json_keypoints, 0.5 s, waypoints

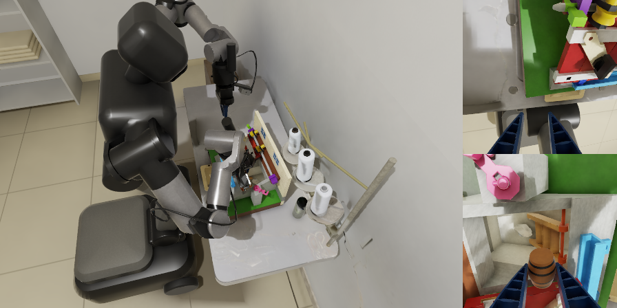R 299 -94 137, 28 10 -96, -96 -6 -28, 29. L 278 151 228, -2 -24 -97, 6 -97 24, 25. Camera 115 -677 1085, 14 58 -80, 97 -23 0
{"right": {"points": [266.3, -106.9, 251.3, 322.9, -93.0, 143.6, 276.0, -95.9, 129.8]}, "left": {"points": [280.8, 180.2, 344.4, 279.7, 129.1, 233.6, 276.9, 172.7, 222.6]}}

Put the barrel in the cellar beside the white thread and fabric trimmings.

{"right": {"points": [272.4, -103.5, 229.1, 313.9, -90.0, 116.9, 294.7, -91.1, 111.5]}, "left": {"points": [280.8, 180.3, 344.4, 279.8, 129.2, 233.5, 276.9, 172.9, 222.6]}}
